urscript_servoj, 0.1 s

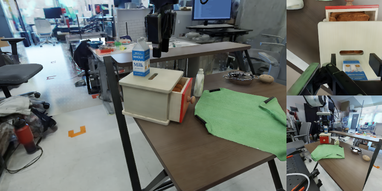R joints 13 39 9 -87 -9 128 -19, 675 250 182, 3 0 -100, -70 71 -2, 60. Camera 261 454 284, 84 -30 -46, -35 -94 -2
servoj([0.2247, 0.6867, 0.1629, -1.5135, -0.1500, 2.2291, -0.3340])
rq_move(81)

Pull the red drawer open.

servoj([0.0737, 0.5040, 0.2277, -2.0146, -0.0544, 2.6814, -0.4608])
rq_move(82)
